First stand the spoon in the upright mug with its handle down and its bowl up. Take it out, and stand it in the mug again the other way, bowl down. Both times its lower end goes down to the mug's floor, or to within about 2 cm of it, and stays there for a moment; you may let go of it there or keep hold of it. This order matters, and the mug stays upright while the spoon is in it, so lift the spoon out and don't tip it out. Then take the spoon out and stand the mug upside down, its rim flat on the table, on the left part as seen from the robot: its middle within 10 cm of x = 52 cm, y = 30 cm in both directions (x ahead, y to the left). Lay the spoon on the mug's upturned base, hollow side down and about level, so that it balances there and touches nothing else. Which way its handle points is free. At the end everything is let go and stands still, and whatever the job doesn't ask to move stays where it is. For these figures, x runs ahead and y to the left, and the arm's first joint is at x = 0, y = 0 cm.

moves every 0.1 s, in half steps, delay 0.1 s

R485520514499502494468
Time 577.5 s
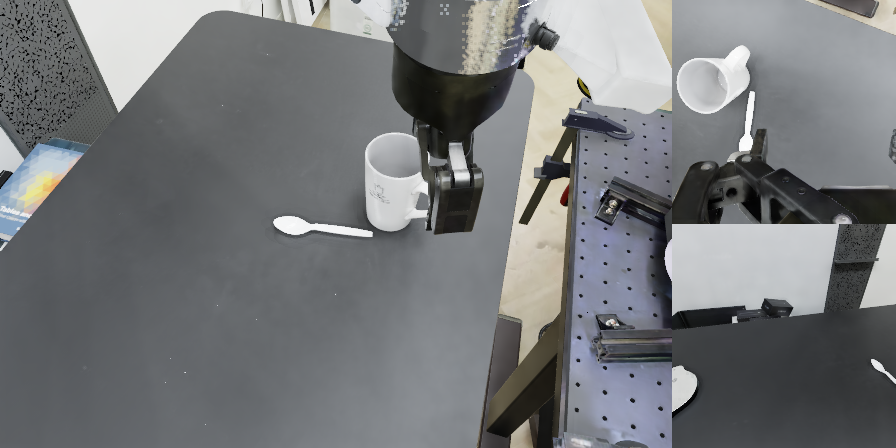C554 R519588318507598516505516401088e624475318

R469540530497504488468
R454558544494506482470
R440568555494506478480
R430574558493506476490
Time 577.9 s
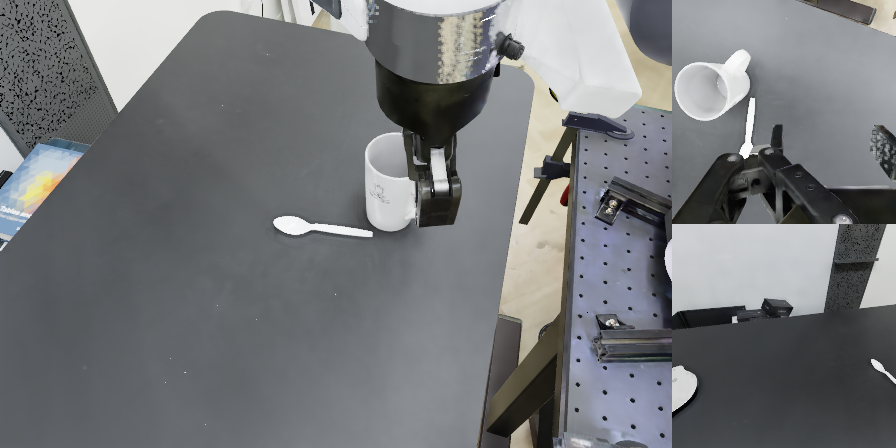C554 R517592321512598515503514401062e617474319

R427574557493504476500
R426574556493504476500
R431570555495504475500
R433568556494504474500
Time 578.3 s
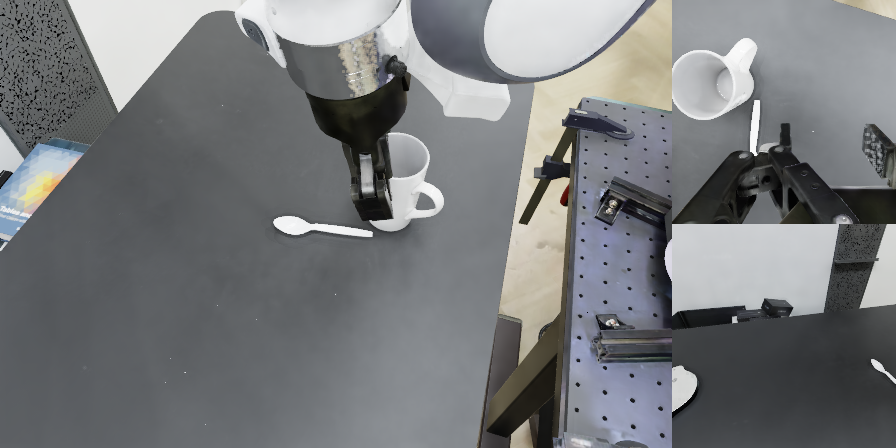C554 R509603328523597510500510401056e597477324

R433566556494504474500
R433564556495504475500
R434564558495504475500
R434566558495502475500
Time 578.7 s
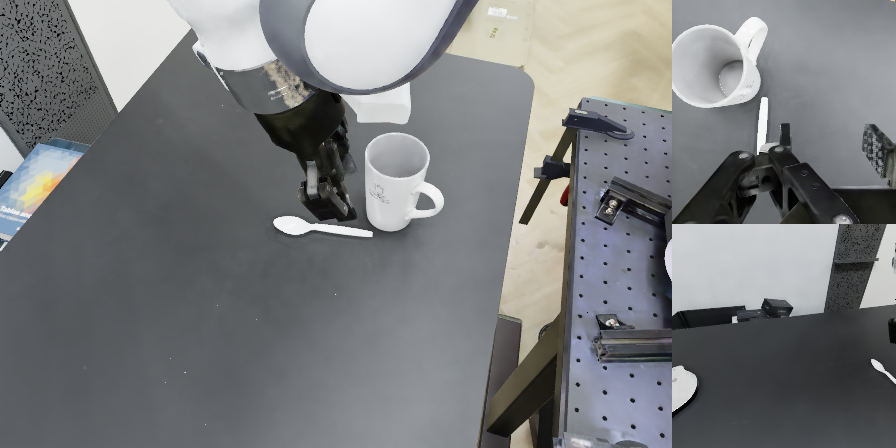C554 R501614336534594505497507400056e579484330

R434566558495502475500
R434566558495502475500
R433566559495504475500
R433566559495504475500
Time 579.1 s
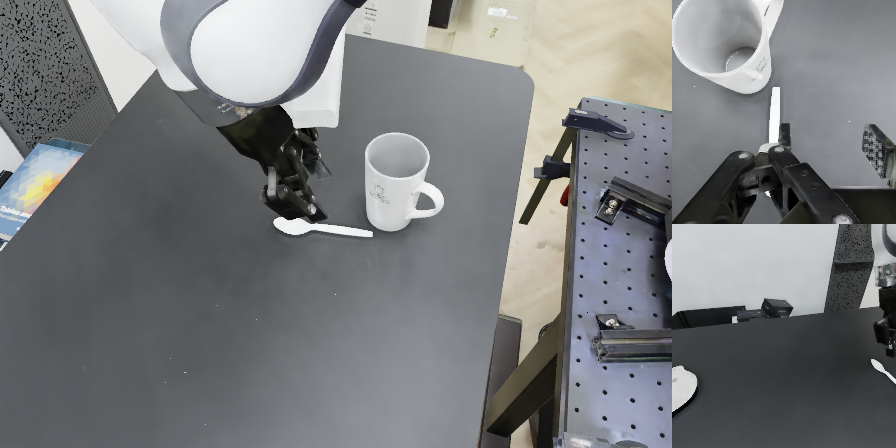C554 R495622342543590502495505400056e565494335

R434564558493504476500
R448548545494502482500
R453540538495502484500
R459530534496500486500
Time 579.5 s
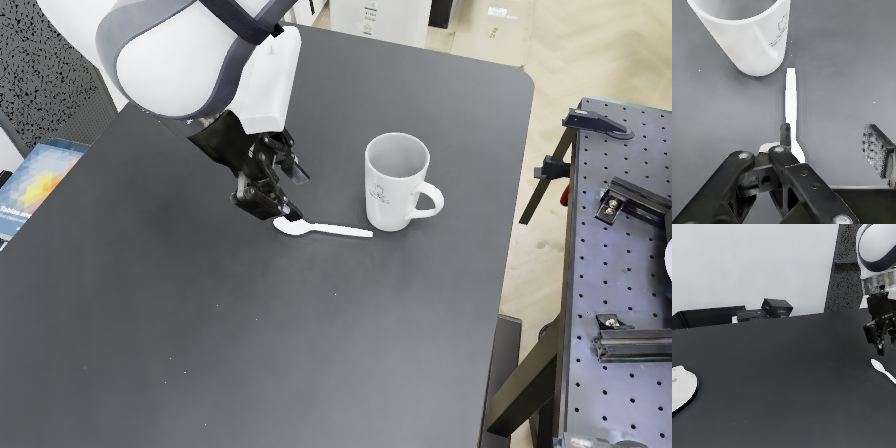C554 R487633349553585497492502400056e552510340

R462522530497500488500
R465520528497500490500
R471518526498500492500
R477514523498500492500
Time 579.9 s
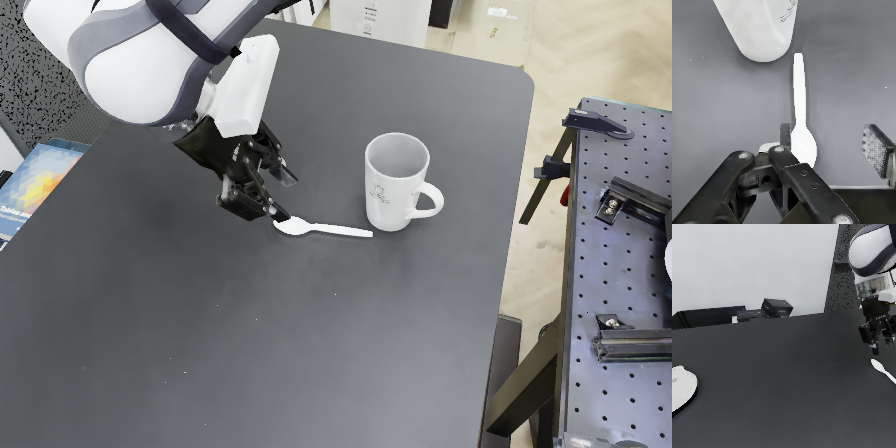C554 R483637353557582495490501400056e546520342

R480510521498498492500
R481508518499498494500
R481508518499498494500
R483506519499500494500
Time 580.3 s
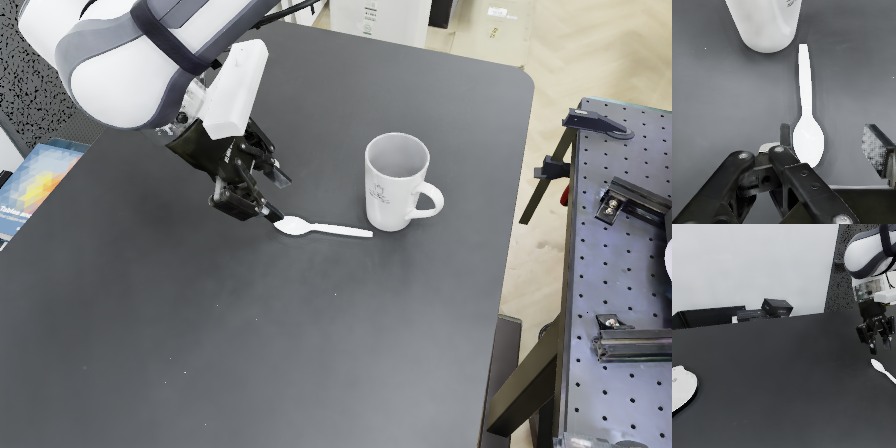C554 R480640354560580494490500401056e543527343

R487502517
R489500513
R493496509
R495494508
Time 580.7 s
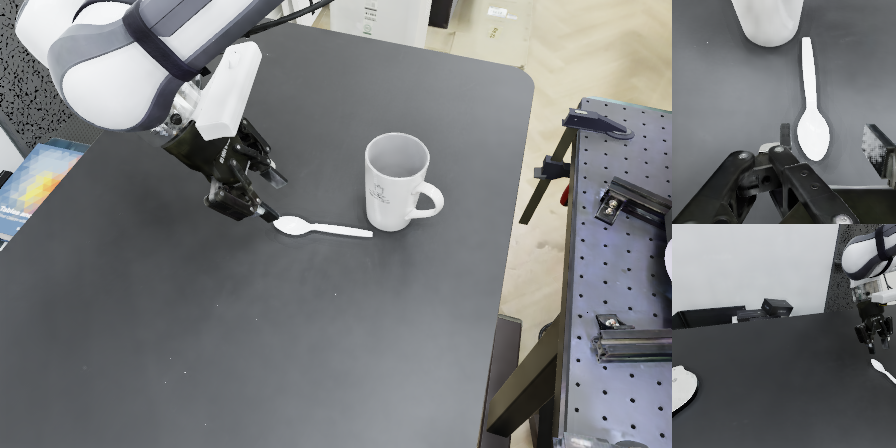C554 R479642356561579493489500401056e542531343

R497492507
R499490505
R499492505
R499496505
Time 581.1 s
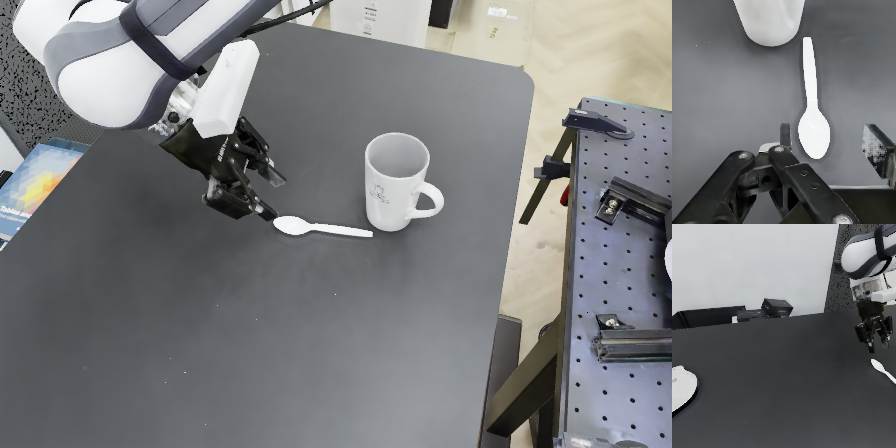C554 R479641356561579493489500401056e542532344

hold
hold
hold
hold
